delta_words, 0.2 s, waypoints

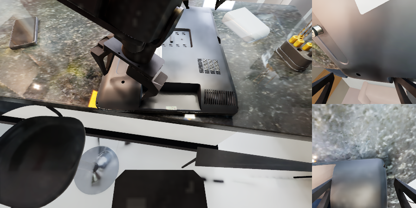R 170 267 571, 12 94 31, 99 -10 -9, 100. L -71 257 203, -40 91 -7, 83 33 -44, 100. Base. Camera 308, 0 87 50, 100 0 0

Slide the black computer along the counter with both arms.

R right 4 down 6 tipnear 1 cw 1 tipright 1 close 1 L left 20 near 2 ccw 1 tipleft 2 close 1 B500500500
